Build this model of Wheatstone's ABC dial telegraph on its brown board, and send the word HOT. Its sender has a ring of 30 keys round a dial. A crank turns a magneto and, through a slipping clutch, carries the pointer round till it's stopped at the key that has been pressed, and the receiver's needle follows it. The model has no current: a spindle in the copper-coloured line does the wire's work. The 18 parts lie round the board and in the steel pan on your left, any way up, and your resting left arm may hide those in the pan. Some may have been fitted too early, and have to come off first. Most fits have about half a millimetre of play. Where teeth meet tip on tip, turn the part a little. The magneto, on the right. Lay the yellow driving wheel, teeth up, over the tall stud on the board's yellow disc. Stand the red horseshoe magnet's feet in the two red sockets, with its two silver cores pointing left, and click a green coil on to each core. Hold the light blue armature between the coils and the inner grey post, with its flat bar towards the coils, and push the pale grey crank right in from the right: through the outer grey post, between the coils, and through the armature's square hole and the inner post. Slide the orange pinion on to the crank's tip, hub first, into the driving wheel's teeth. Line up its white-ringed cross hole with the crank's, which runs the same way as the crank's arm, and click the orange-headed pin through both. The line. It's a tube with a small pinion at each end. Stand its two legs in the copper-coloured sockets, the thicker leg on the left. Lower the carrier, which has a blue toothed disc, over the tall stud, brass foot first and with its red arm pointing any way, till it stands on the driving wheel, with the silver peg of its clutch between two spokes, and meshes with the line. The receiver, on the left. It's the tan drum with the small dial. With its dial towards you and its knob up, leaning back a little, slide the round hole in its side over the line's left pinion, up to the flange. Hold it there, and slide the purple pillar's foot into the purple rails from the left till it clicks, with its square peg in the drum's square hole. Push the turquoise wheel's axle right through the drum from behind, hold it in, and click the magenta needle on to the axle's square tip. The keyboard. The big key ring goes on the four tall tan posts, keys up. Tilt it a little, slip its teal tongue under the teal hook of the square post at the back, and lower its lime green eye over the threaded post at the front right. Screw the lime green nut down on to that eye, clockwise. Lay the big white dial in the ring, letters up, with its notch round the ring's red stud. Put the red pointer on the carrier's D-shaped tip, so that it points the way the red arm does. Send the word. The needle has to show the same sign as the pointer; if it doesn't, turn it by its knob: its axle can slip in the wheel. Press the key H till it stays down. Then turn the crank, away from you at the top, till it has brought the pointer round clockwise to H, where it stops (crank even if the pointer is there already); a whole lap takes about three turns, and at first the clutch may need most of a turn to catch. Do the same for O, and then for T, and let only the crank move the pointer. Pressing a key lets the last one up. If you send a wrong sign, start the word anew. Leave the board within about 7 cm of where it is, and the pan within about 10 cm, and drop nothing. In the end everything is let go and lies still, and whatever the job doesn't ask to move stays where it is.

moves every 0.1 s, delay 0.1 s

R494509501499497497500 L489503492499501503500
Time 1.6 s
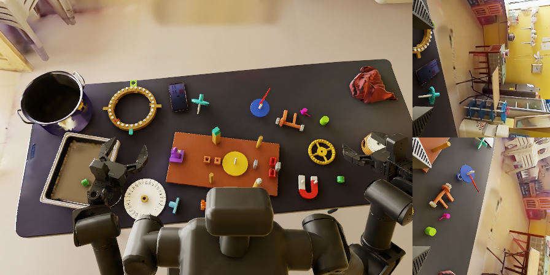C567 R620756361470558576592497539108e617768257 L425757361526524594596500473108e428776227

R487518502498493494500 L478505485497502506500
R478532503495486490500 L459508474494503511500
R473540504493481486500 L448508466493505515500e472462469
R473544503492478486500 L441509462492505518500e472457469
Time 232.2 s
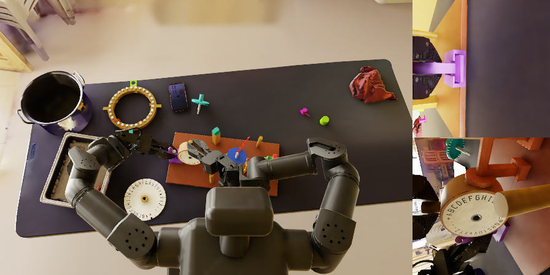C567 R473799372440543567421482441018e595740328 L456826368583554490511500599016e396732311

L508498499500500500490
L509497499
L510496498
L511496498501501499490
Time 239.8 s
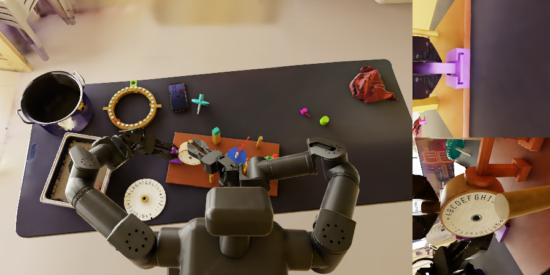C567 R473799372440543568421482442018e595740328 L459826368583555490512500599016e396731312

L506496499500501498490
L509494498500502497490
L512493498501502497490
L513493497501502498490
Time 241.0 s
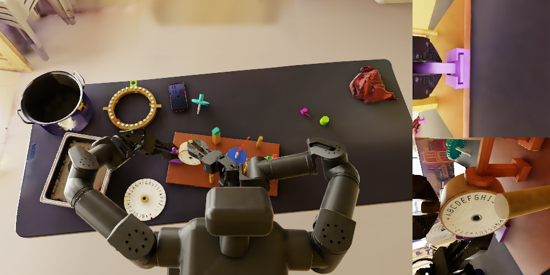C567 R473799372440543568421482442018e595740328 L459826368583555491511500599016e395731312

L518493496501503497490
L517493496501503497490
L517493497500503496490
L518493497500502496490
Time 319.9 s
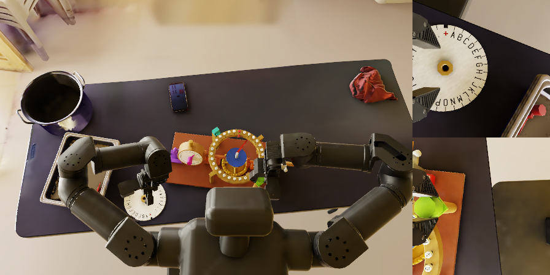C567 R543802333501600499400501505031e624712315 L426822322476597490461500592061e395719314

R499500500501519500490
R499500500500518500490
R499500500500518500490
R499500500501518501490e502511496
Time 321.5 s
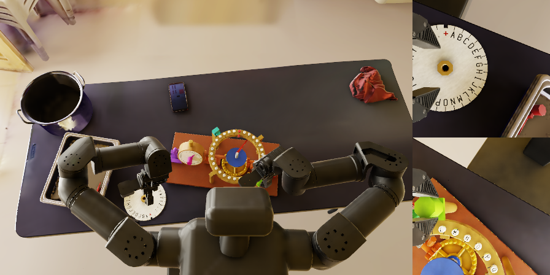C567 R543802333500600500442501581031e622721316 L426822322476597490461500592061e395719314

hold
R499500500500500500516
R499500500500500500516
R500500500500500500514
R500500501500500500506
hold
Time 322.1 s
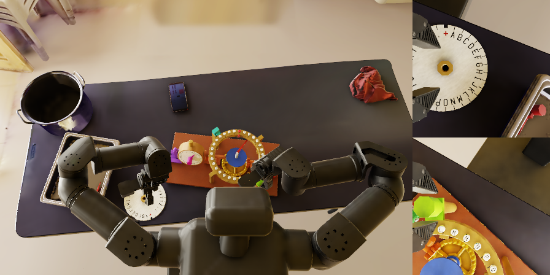C567 R543802333500600499442501581044e622721316 L426822322476597490461500592061e395719314

hold
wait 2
R500499500500495500500
R500499500500490500500
R502498501501478500513
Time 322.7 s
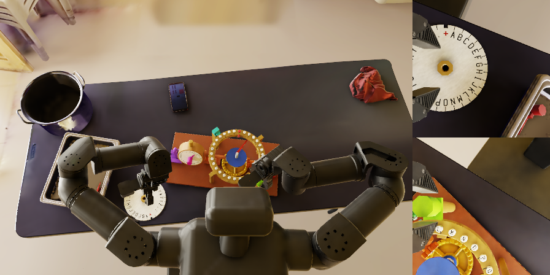C567 R542802333500600499437501578045e623720315 L426822322476597490461500592061e395719314

R503498501501467500513
R505499503500468499510
R505499504500471499500
R503499504501472500500e502500497
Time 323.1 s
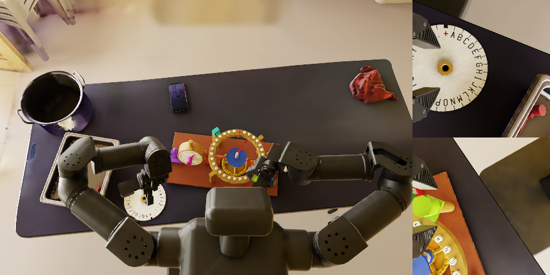C567 R542801332500600499409500542057e626717312 L426822322476597490461500592061e395719314

R503500504501472500500e500502500
R502501503500472500500
R501500503500471500500
R500499504501471500500
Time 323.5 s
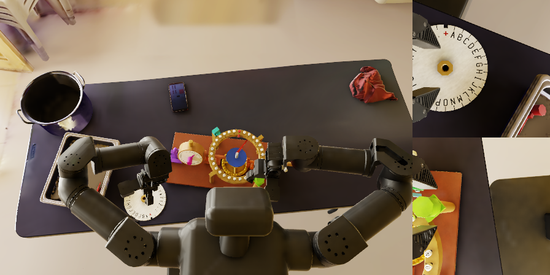C567 R543801332500600499400500500057e625716313 L426822322476597490461500592061e395719314

R501500504501471500500
R500500503500471500500
R500500503500472499500e485504515
R500500503501478500500e488505511
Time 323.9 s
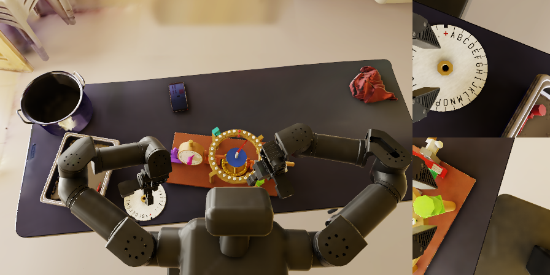C567 R543801332500600499410500457057e620714319 L426822322476597490461500592061e395719314

R498501502501485501500
R499500501500493500500
hold
hold
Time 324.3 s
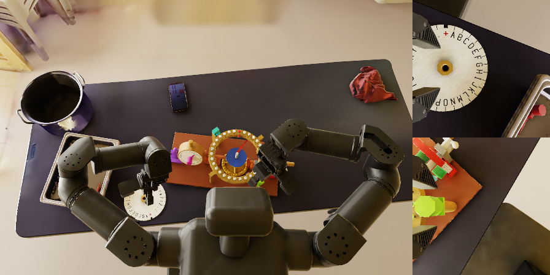C567 R543801333500600499419500442057e617716322 L426822322476597490461500592061e395719314

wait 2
R501502500
R501504500500501499500
R501503500500501499485
R500502499500501500485
R500501499500500500488
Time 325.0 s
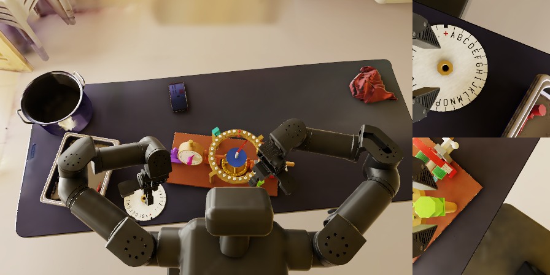C567 R543802333501600500418500442051e617716322 L426822322476597490461500592061e395719314

R501501499500500500495
hold
hold
hold
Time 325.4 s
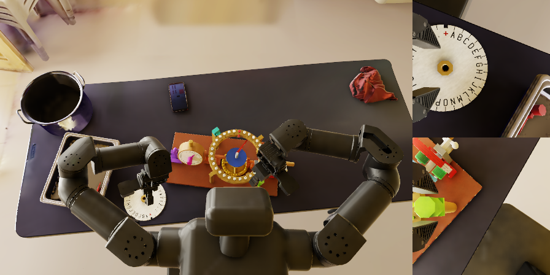C567 R543802333501600500418500442043e617716322 L426822322476597490461500592061e395719314

hold
R500500500500500500460
R500500500500500500460
R500500500500500500467
R500500500500500500470
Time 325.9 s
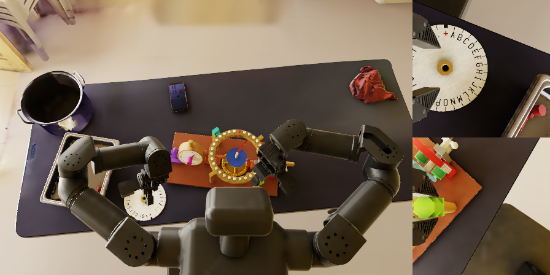C567 R543802333501600500418500442031e617716321 L426822322476597490461500592061e395719314

R500500500500500500470
R499500500500500500470
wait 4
R500500500500508500490
R500500500500516501490
R499500500500519501490
R499500500500519500490
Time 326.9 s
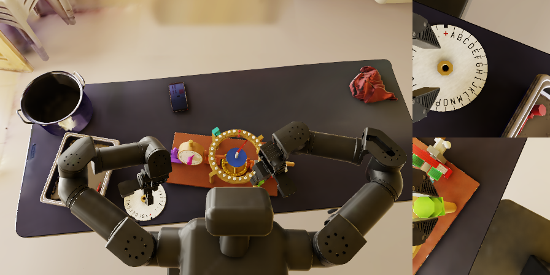C567 R543802333501600500411500455031e619716320 L426822322476597490461500592061e395719314

R500500500500500500490
R500500500500500500490
R500500501500504500490
hold
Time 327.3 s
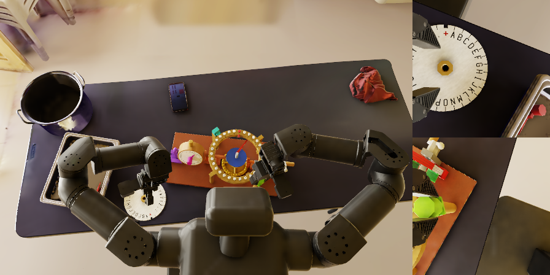C567 R543802333501600500407501463031e621717318 L426822322476597490461500592061e395719314

hold
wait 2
R500500500500501500518 L497510499
R501500501500500499518 L495521498
R501500501500500499515 L495525494
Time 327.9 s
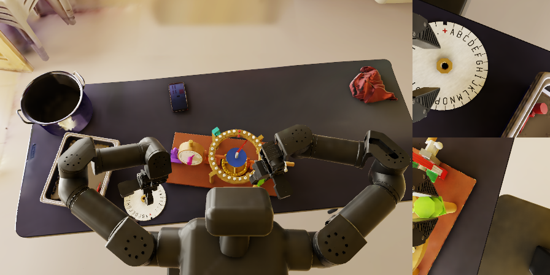C567 R543802333501600500406501465036e621717318 L425824323476597491461499592061e395720313

R501500500500500500507 L495523495e504502504
R501488500 L495519495e505497506
R500477500 L493515497
R499473503 L497509498500500501480
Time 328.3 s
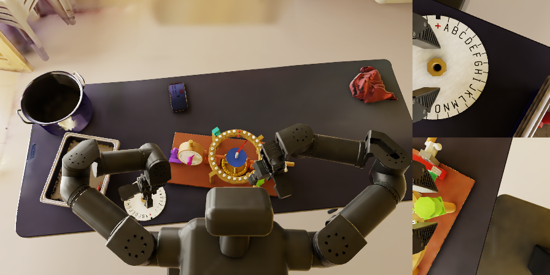C567 R543799333501600499406500465047e621716318 L423833321476597490461500592061e396721314

R500475502 L499503498499499501480
R501485502 L500501499500500501460e504495505
R501495502 L500500499500500500460e503494504
L499499500500500500464
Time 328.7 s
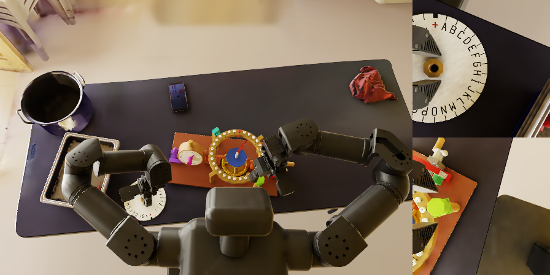C567 R543792333501600500406500465047e622712317 L423835321475596490460499592033e397721315

L500500501500500500471
L500500500500500500471
L500500500500500500471
hold
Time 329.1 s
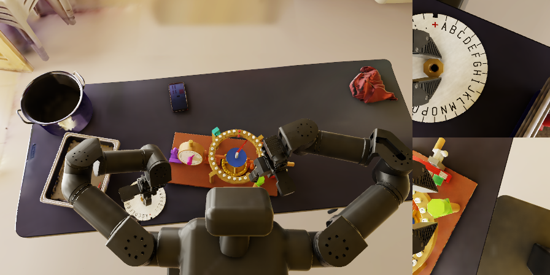C567 R543792333501600500406501465047e622712317 L423835321475596490460499592030e397721315

hold
hold
hold
hold
R504493503502505501513 L500488499
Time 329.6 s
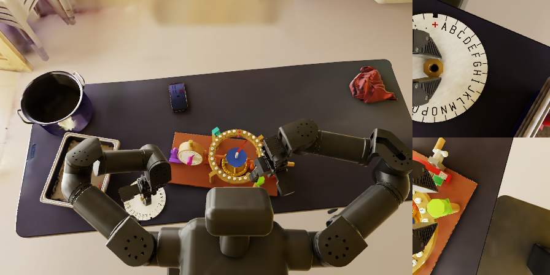C567 R543791333501600500406501465047e623712316 L423835321475596490460499592030e397720315

R508486506504511503513 L500477500
R520481514506519507510 L504468506503493499490
R530479521506524509500 L510463507505486499490
R538480527506527510500 L520464514507479498490e499471499
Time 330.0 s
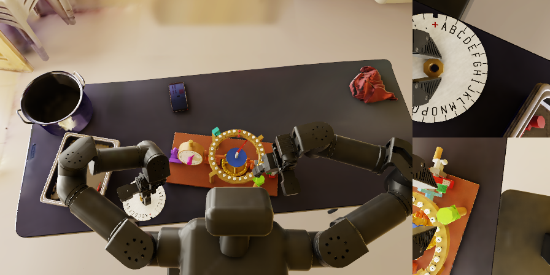C567 R549786337495600506401496484059e630711307 L425824320477597489454499589030e395715314

R539482527506527511500 L527467518508474498490e502472500
R541485528505527511500 L530468521508472498490
R542487529504526512500 L535470519506472498490
R544489530503526513500 L537471520506472498490
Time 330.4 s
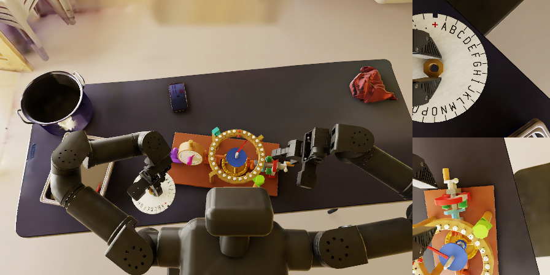C567 R564779349483597517404479521060e641711285 L438811325485598490423495564030e395705313

R545490531503526514500 L538472520506472498490
R544491530502526514500 L539473519505472497490
R544493529501525515500 L541474519504473497490e505495503
R542497528500524516500 L542475519503473497490e506498506
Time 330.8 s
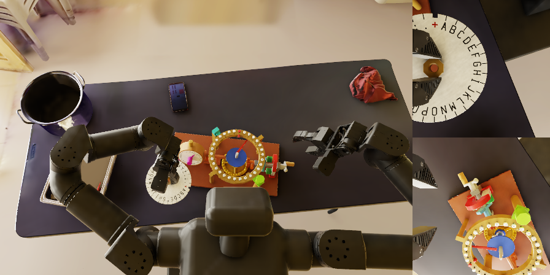C567 R581774362470591528425460552060e643711271 L455799333493599491403495525030e398699315

R542500528498525516500 L545477517502472497490
R537505525497523516500 L544479517502472497490
R532508522498521515500 L544479518502473497490
R521512513498515511500e500496499 L544480518501473497490
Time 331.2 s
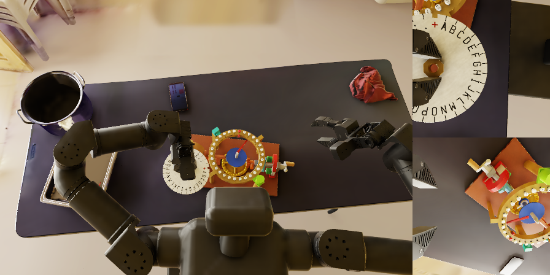C567 R596773374460583538458446573060e644712267 L473790340501600492402500482030e402697318

R510513506498510508500e500496500 L544481518500473496490e517501513
R504510501498505504500 L544483518500473496490e518505514
R502505500 L545486516499472496490
L545488516498472496490
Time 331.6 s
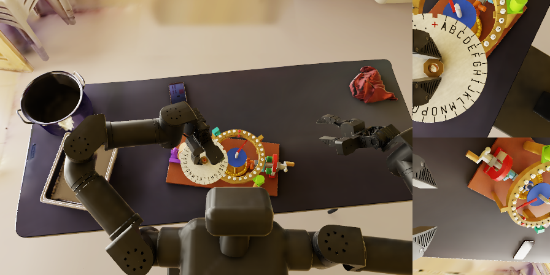C567 R600776377457580542472445579060e644711267 L491782348509599494418504443030e410696324

L543490517497473496490
L542495517497473496490
L541499516497472495490
L538508514496472495490e527528516
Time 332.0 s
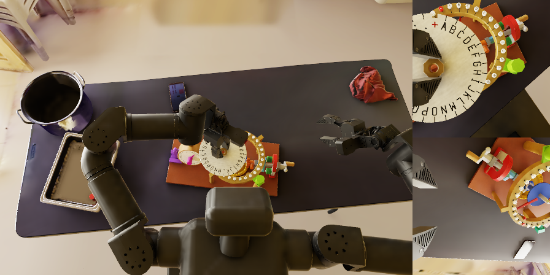C567 R600777377457580542473445579060e644711267 L509780355517598495448505414030e422697331

L535514513495473495490e527537515
L526527506494478496490
L517534504495482496490
L507531500496490498490
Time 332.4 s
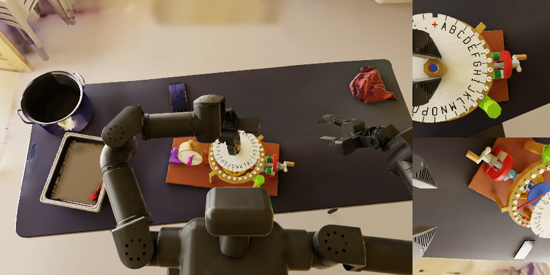C567 R600777377457580542473445579060e644711267 L521787361524597498482502402030e431709336

L503524498498497499490
L502511500
L500505499
hold
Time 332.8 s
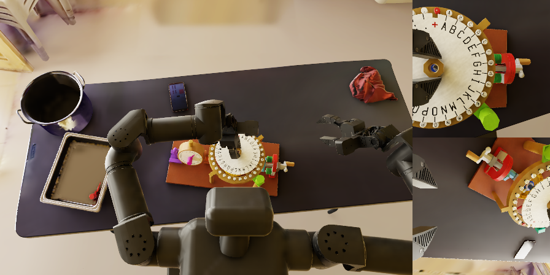C567 R600777377457580542473445579060e644711267 L522795360526597497488500401030e432717337

hold
L500501501
L500502502499501500490
L499503502
L499504501
L500504500
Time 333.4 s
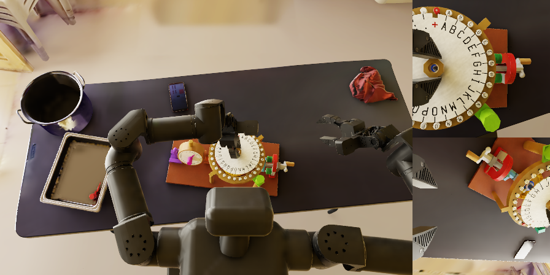C567 R600777377457580542473445579060e644711267 L522796361526597496487499401030e432717337

L500505499
L500506499
L500507500
L500506500
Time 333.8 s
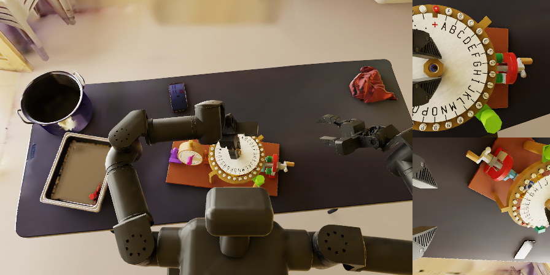C567 R600777377457580542473445579060e644711267 L522798360526597496487499401030e432718337

L500506500
L501507500
L500506500
L500506500
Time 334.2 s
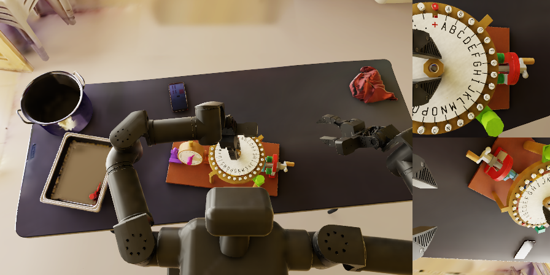C567 R600777377457580542473445579060e644711267 L522800361526597496487499401030e433719336

L500506500
L500506500
L500506500
L500507500
